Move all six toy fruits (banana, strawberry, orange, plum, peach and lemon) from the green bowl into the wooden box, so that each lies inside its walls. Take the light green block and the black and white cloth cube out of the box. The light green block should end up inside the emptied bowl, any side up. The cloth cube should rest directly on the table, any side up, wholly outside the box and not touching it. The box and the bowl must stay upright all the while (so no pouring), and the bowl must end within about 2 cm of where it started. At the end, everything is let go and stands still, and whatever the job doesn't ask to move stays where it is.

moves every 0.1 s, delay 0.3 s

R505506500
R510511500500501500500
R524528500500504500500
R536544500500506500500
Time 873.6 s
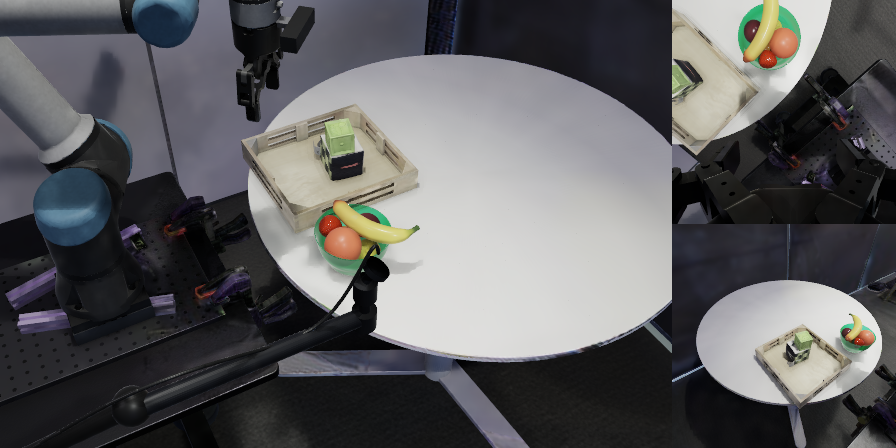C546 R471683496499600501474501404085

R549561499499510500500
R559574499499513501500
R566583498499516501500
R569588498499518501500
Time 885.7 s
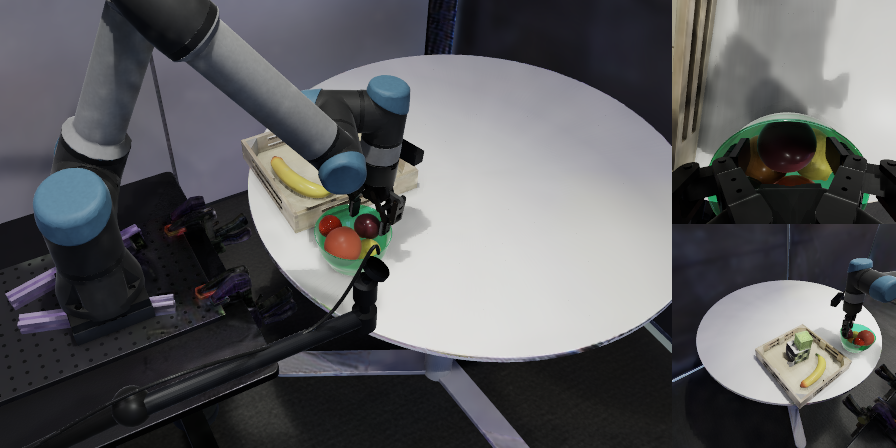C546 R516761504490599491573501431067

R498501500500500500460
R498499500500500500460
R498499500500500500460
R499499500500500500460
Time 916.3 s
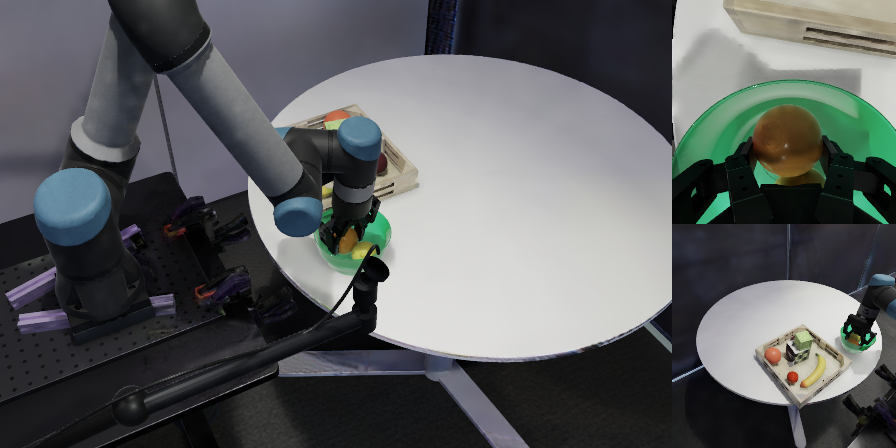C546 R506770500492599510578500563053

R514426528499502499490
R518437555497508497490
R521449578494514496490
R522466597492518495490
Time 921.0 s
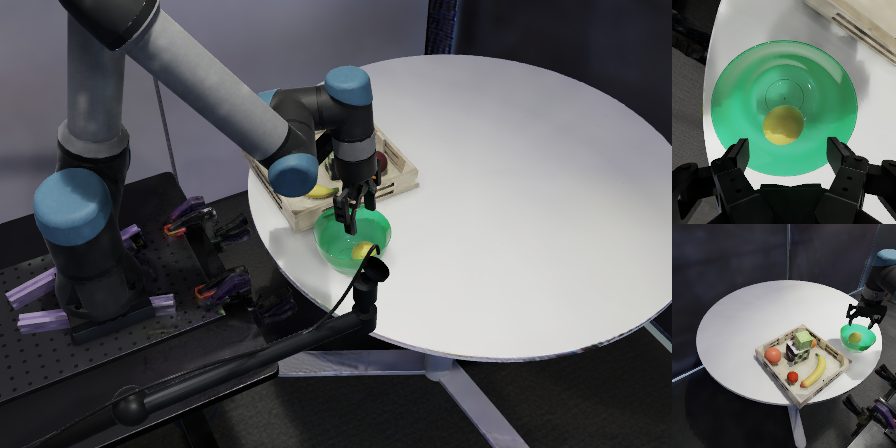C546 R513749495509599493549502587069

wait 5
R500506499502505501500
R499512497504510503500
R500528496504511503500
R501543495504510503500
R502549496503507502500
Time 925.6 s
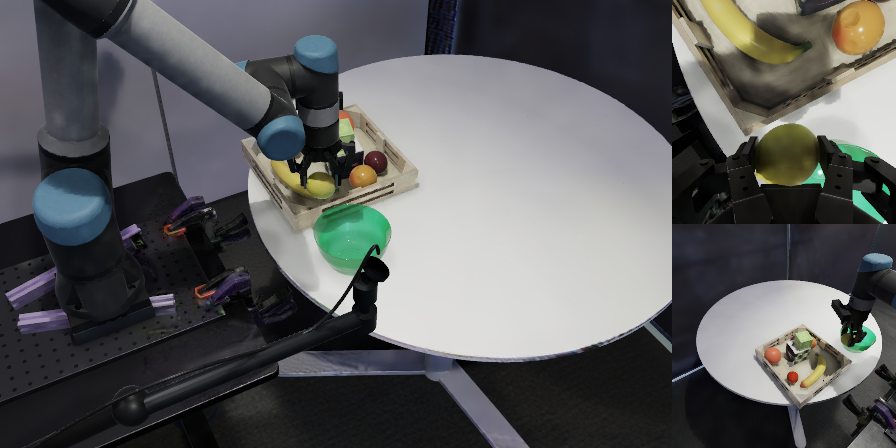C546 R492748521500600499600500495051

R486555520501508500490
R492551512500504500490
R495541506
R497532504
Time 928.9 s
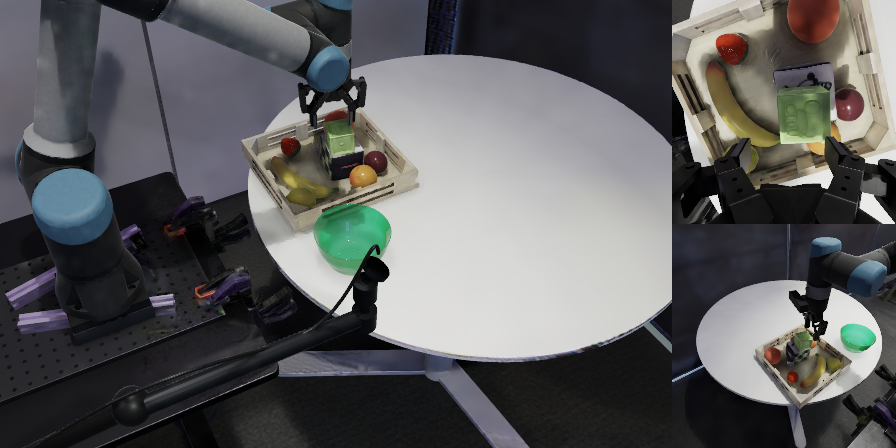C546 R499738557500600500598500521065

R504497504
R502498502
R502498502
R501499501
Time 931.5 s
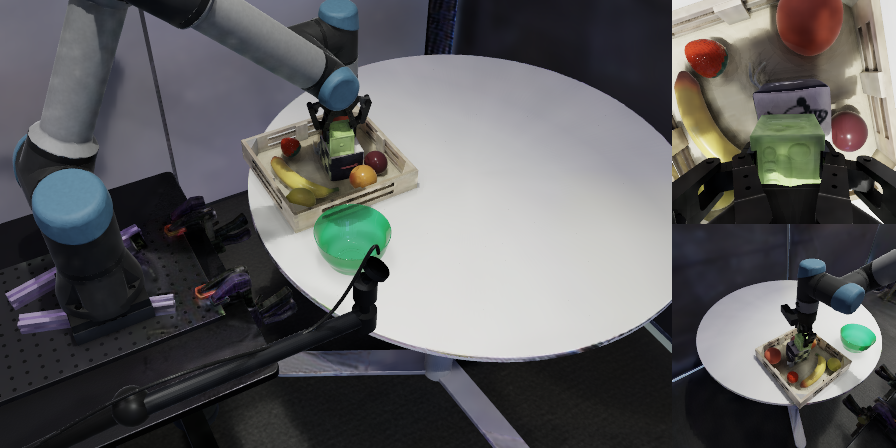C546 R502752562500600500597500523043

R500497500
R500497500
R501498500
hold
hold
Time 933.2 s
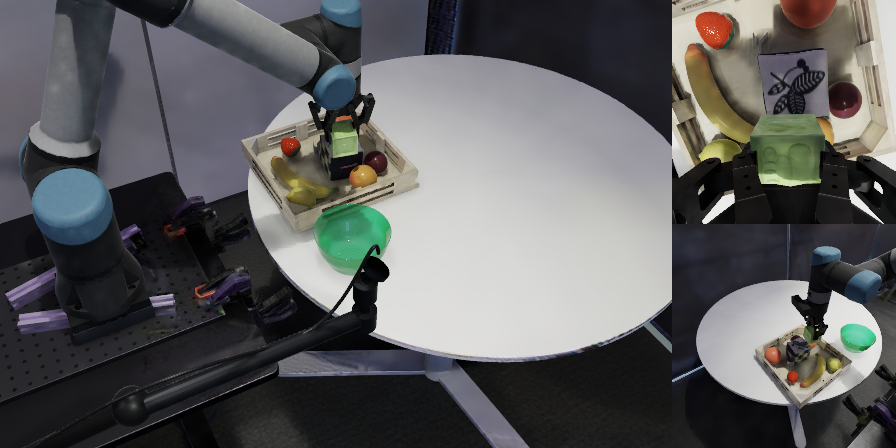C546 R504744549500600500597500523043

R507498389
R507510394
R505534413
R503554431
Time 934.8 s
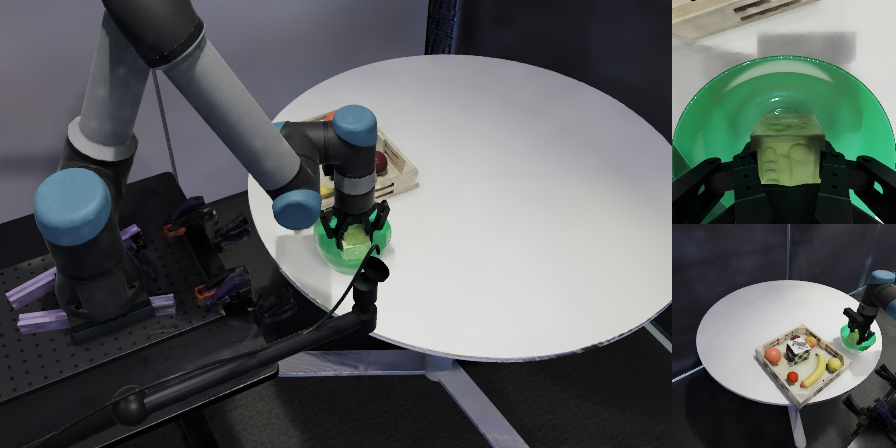C546 R510767496500600500597500523046

R498502499
R499501500
hold
hold
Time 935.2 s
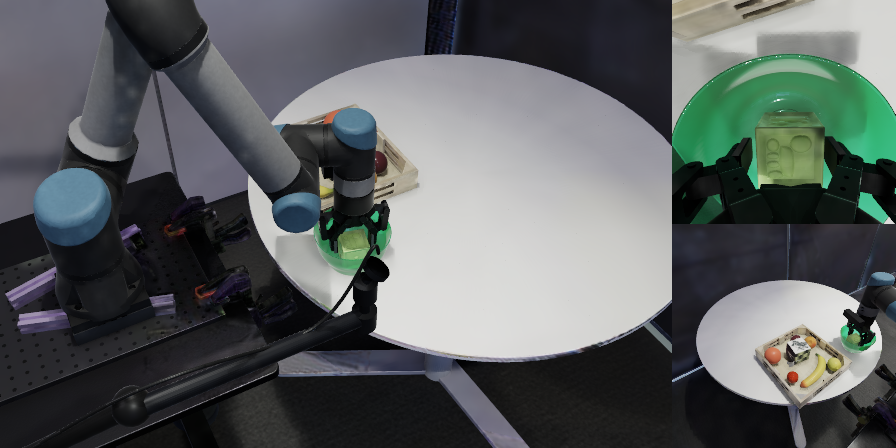C546 R509768496500600500597500523063

hold
R500491500
R500483501
R500464508
R500447516
R499444540500499499522
R498446562500498499522
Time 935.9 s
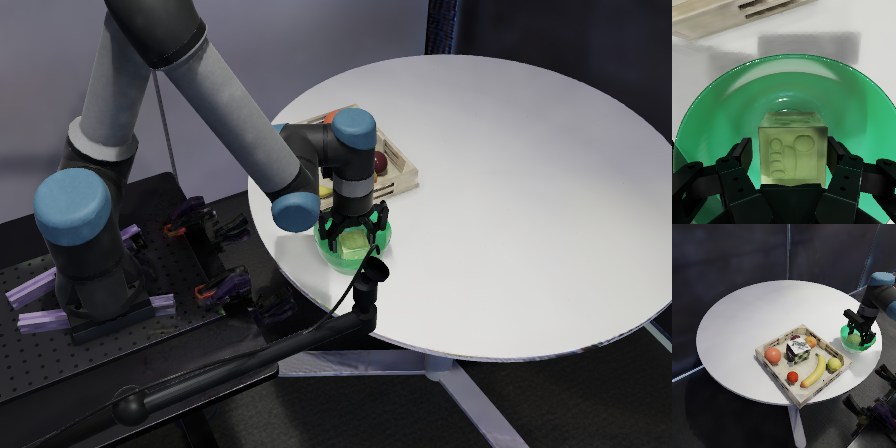C546 R508767496499600500597501523063

R496460584500497499522
R495473600500495499521
R494483610500495499506
R493490616500494499500
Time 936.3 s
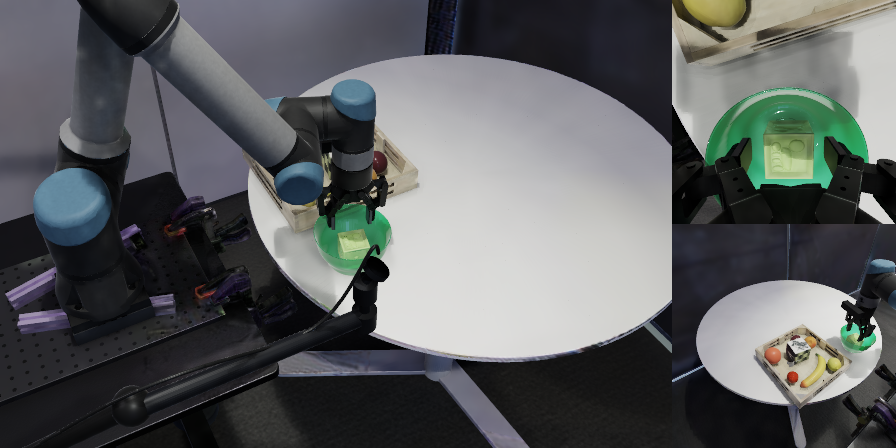C546 R508756504499600500597501523072

R493494617500494499500
R492496616500494499500
R493497605500495500500
R494497594500496500500
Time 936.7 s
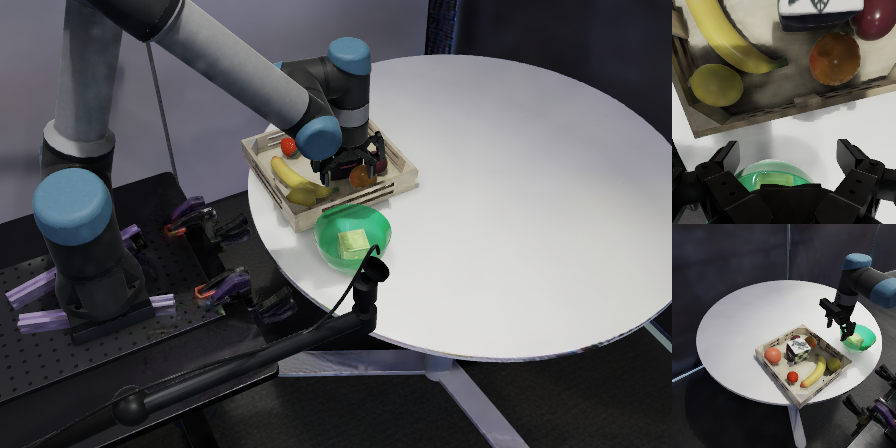C546 R506751529499600500596501527085

R495498573
R496498555
R498498536
R499499521
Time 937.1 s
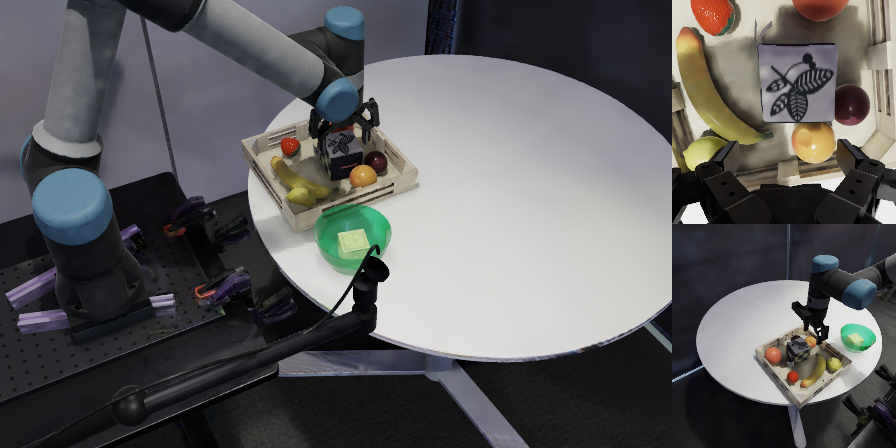C546 R505751554500600500595500532085

R500499512
R500499507
R501499504
R501498503
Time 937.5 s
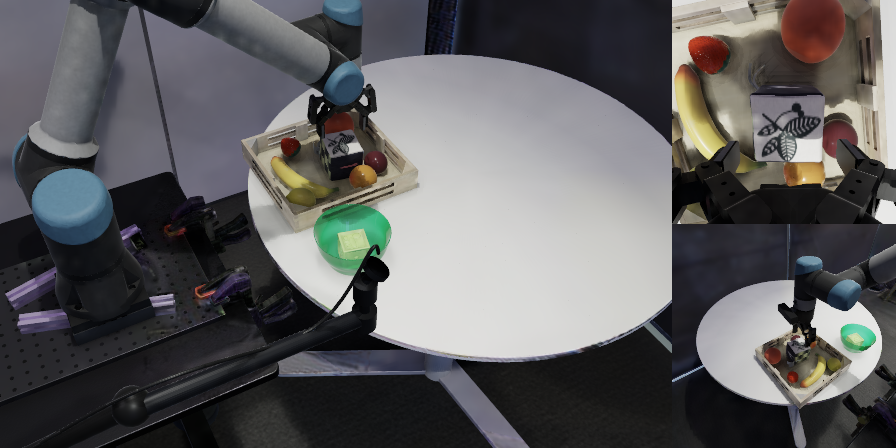C546 R504751564499600500595501532085

R501499502
hold
hold
hold
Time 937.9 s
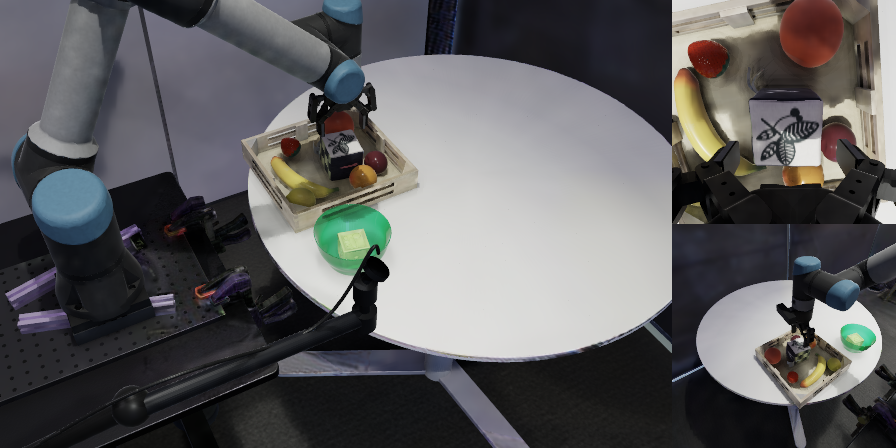C546 R504751565500600500595500533085

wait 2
R499508500
R498517500
R498527500
R497535500
R497535499
R498533499
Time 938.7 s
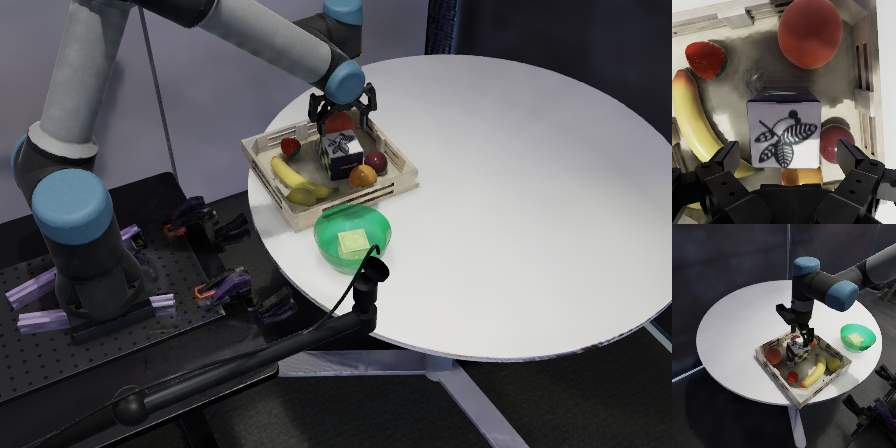C546 R504752565500600500595500533085

R498529499
R498525499
R498518499
R498512499
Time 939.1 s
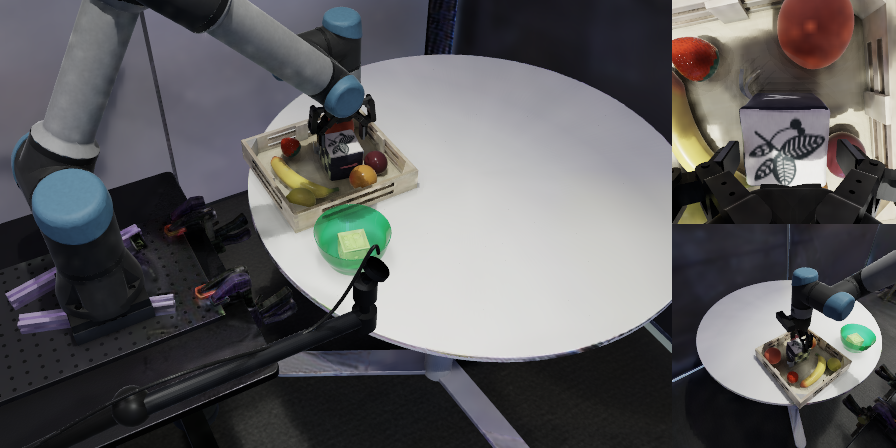C546 R504759566500600500595500533085

R498507499500500500460
R498503499500500500460
R498500499500500500460
R499498499500500500460
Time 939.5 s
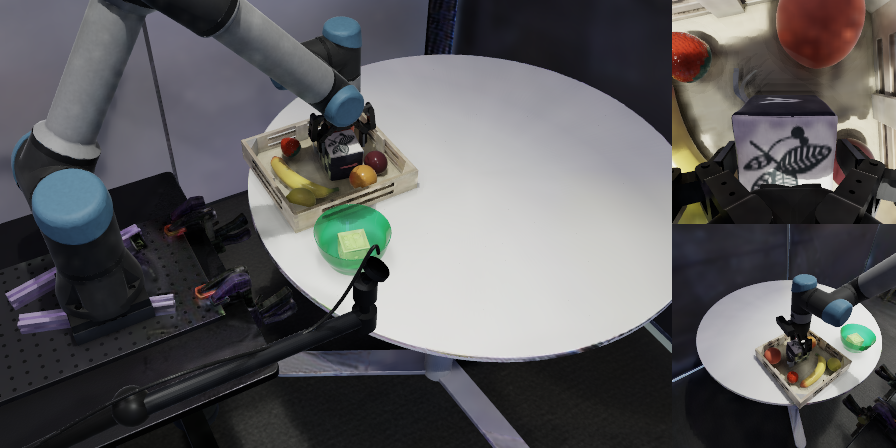C546 R504764566500600500595500533085

R499497499500500500460
R499497499500500500460
R500497500500500500460
R500497500500500500460
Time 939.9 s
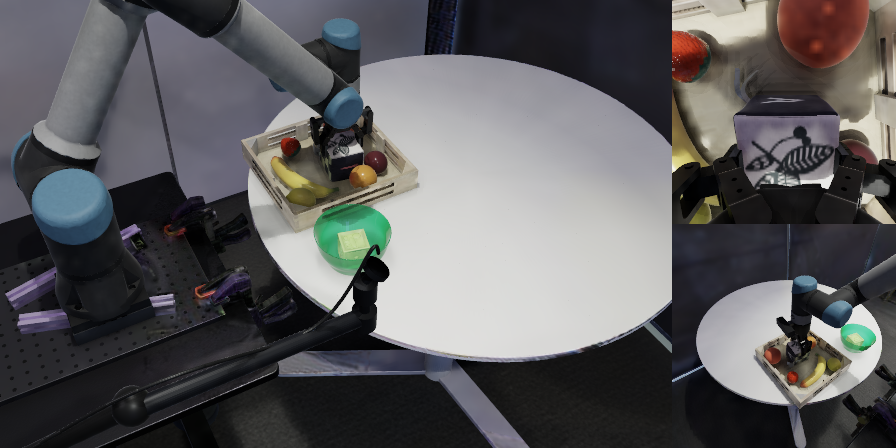C546 R503765565500600500595500533066

R500497500
R500497500
R500497500
R500497500
R500490500
R500483500
R502465500
R505448501
R520438506
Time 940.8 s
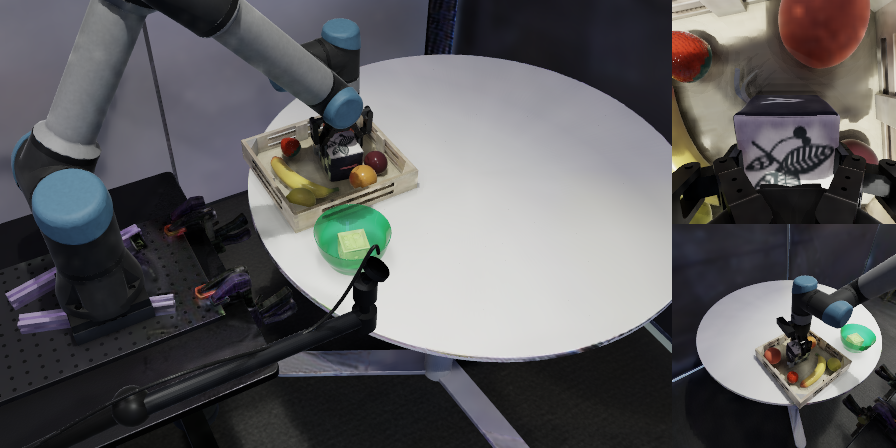C546 R503764565500600500595500533066

R534433510
R558448517
R578464522
R594482526
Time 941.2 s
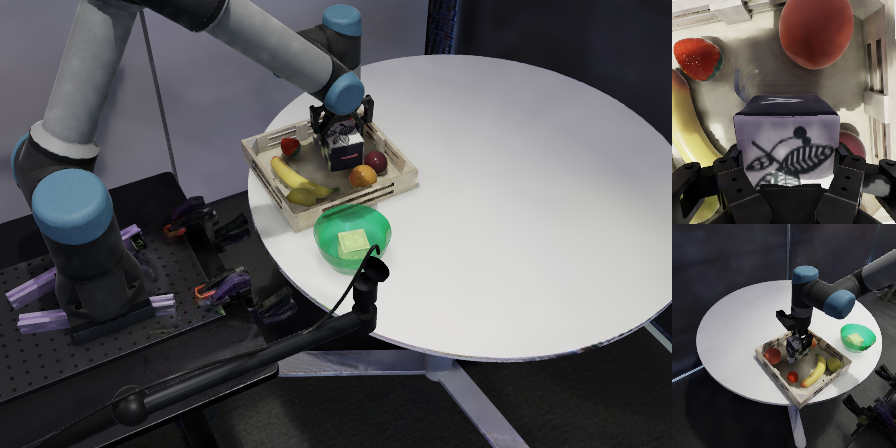C546 R504755566499600500595501533066

R603497528
R605508528
R604516528
R586529523
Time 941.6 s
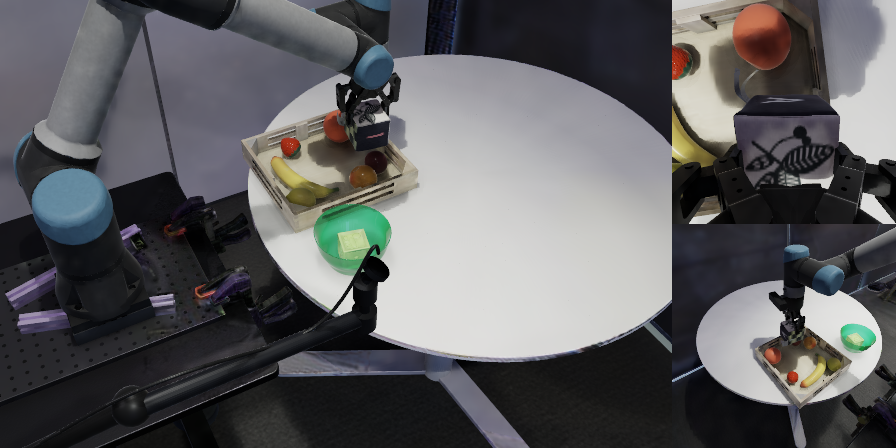C546 R520746571500600500595500533066

R569540518
R546543511
R528542506
R516534502
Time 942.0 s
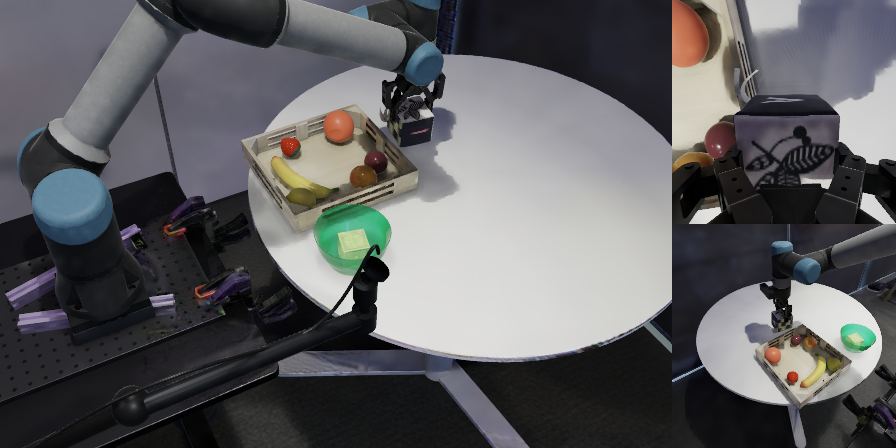C546 R544751578500600500595500533066

R509527501
R506517500500500500519
R504509500500500500519
R504503500500500500519
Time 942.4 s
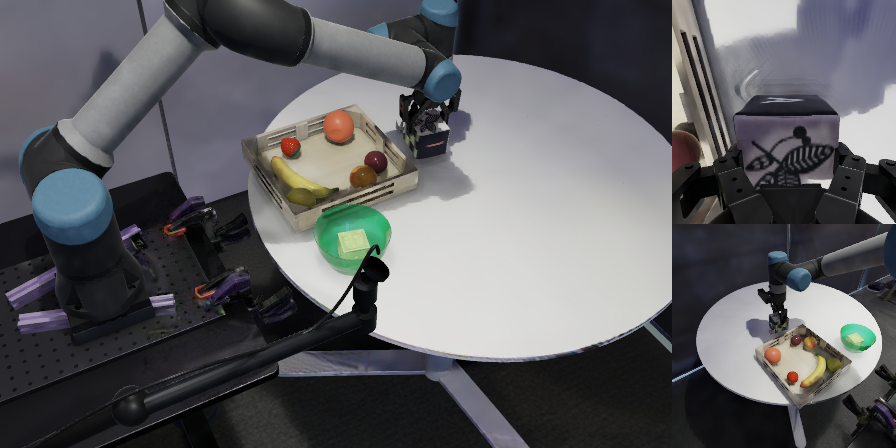C546 R552761580499600500595500533066

R504500499500500499519
R504498499500500499513
R503497499
R502497499
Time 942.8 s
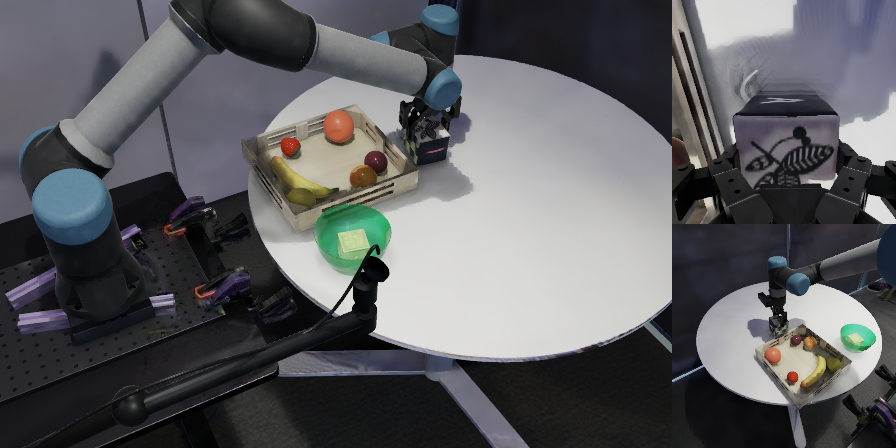C546 R552765580499600500595501533078

R502498500
R501498500
hold
hold
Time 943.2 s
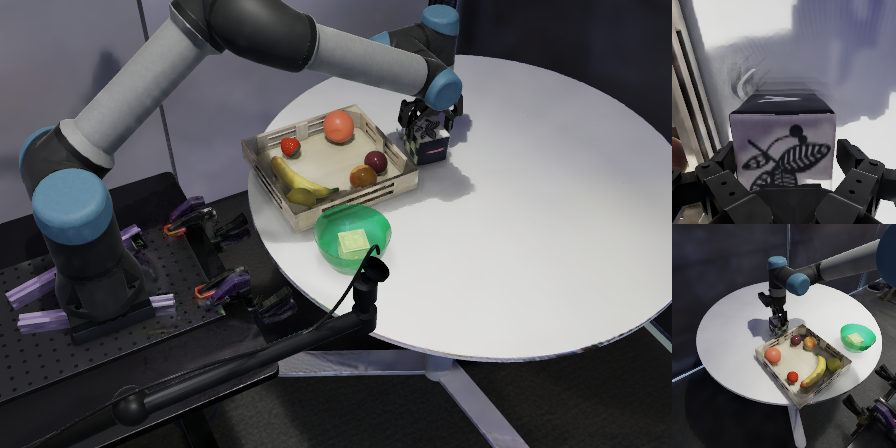C546 R553765580500600500595500533085

hold
R499493500
R499487500
R499475500
R500465500
R500450500
R500438500
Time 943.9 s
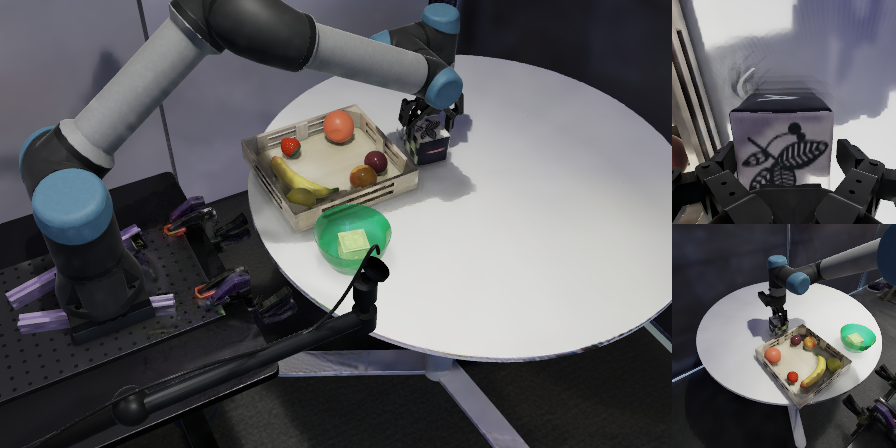C546 R553764580500600500595500533085

R500435500
R500435500
R499447500
R499458500
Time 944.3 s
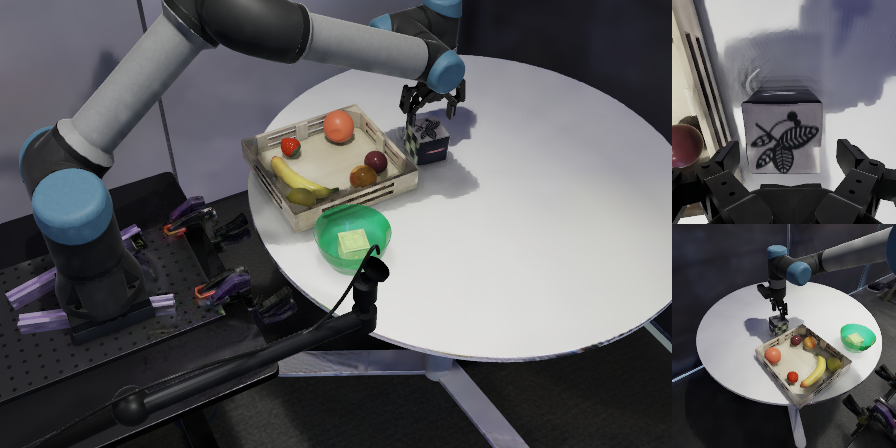C546 R553754580500600500595500533085

R499472500
R500483500
R500490500
R500495500
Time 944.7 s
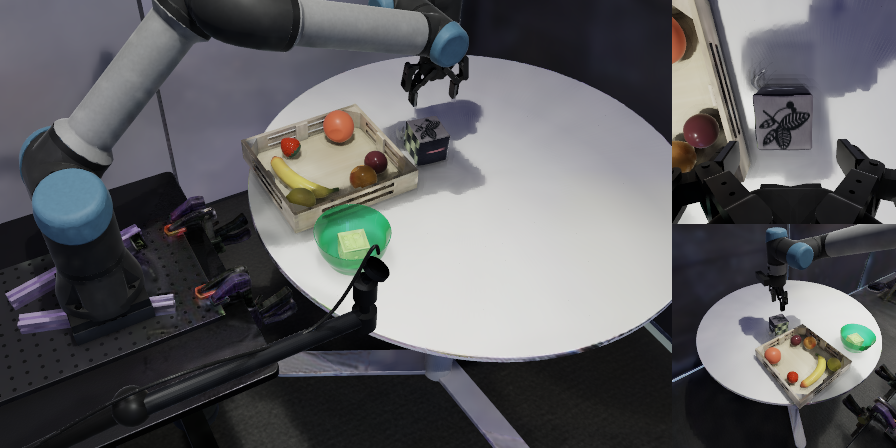C546 R553741580500600500595500533085

R500497500
R500498500
R500498500
hold
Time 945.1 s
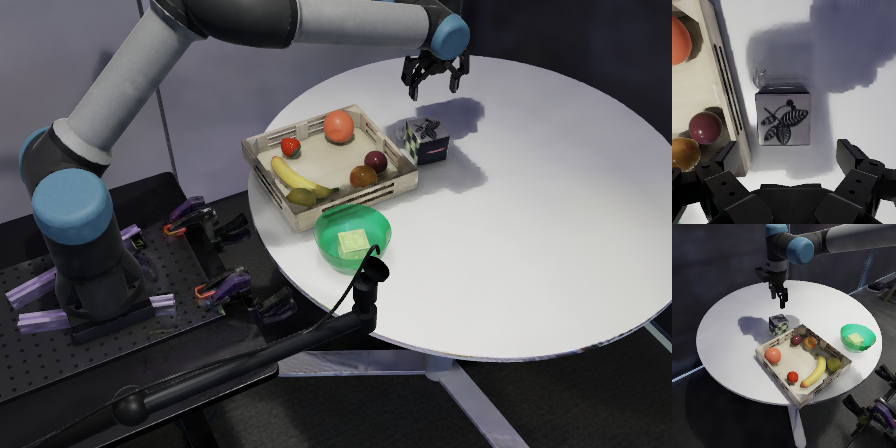C546 R553738580500600500595500533085

hold
hold
hold
hold
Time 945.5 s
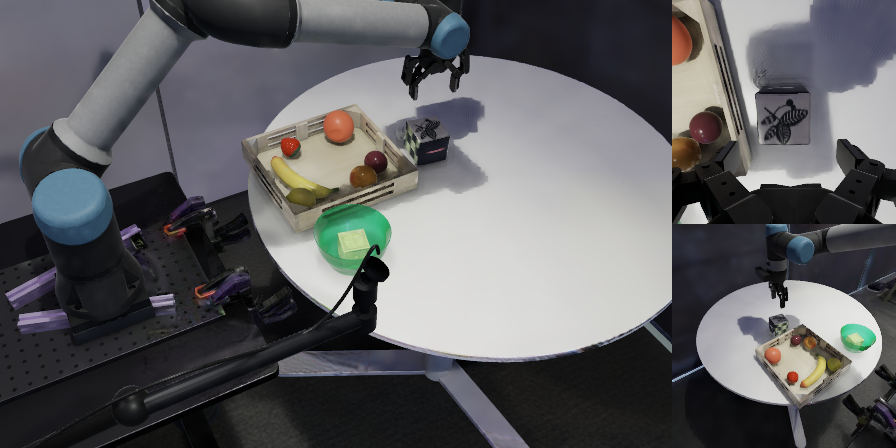C546 R553737580500600500595500533085

hold
hold
hold
hold
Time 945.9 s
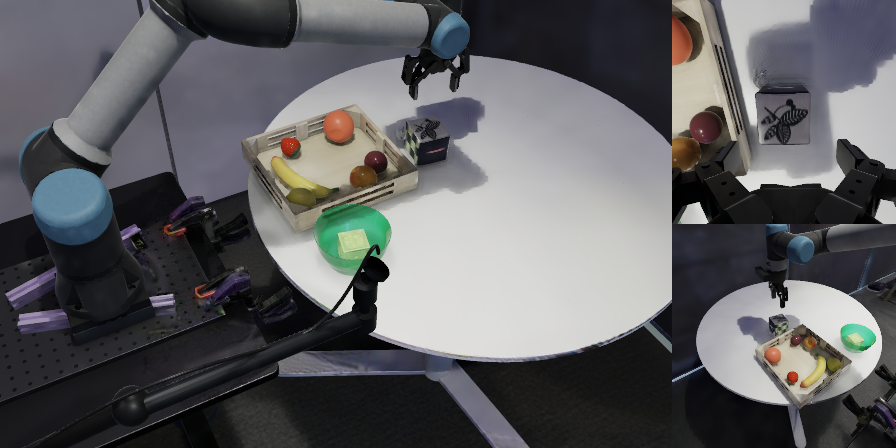C546 R553737580500600500595500533085

hold
hold
hold
hold
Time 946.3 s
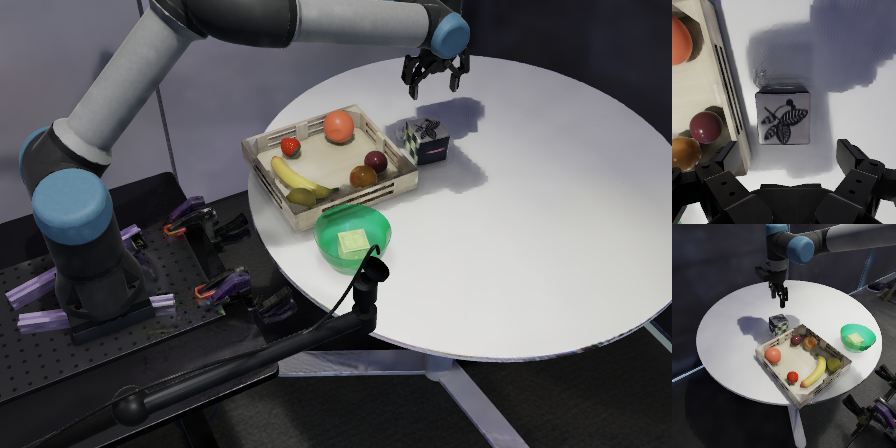C546 R553737580500600500595500533085

hold
hold
hold
hold
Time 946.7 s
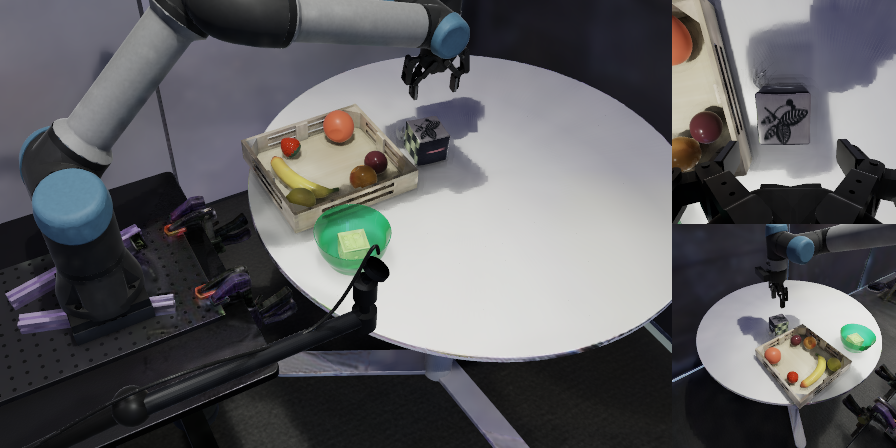C546 R553737580500600500595500533085

done
